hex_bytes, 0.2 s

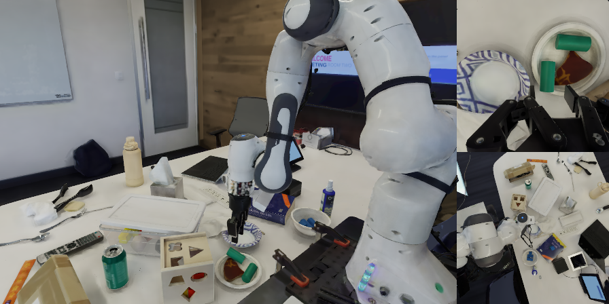R 46 562 731, 0 100 -3, -39 -3 -92, 47. Camera 661, 1 34 94, 100 -2 0

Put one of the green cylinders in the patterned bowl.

7F082484380080080077D
